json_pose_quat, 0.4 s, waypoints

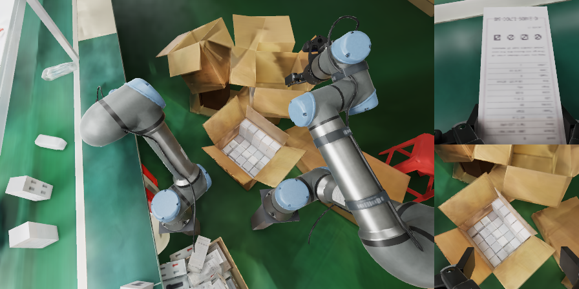R 372 -310 423, 48 -1 -88, 1 -100 2, 87. L 482 624 49, -2 54 -84, 100 4 0, 74. Camera -179 44 1029, 46 -2 -89, -9 -100 -2
{"right": {"position": [0.372, -0.310, 0.423], "rotation": [0.006, 0.969, 0.007, 0.247], "gripper": 0.087}, "left": {"position": [0.482, 0.624, 0.049], "rotation": [0.203, -0.665, -0.692, -0.195], "gripper": 0.074}}

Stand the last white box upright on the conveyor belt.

{"right": {"gripper": 0.088}, "left": {"position": [0.488, 0.634, 0.068], "rotation": [0.161, -0.657, -0.709, -0.197]}}
